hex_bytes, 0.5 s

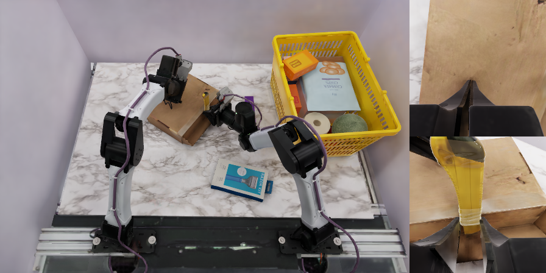R 11 917 615, -74 13 66, 67 5 74, 24. L -107 904 661, 22 81 55, 92 2 -39, 0. Camera 983, 0 88 48, 100 0 0

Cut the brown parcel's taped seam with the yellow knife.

7EB50B7A87F37FA7DDFFF8008008007FD8037FDFFF
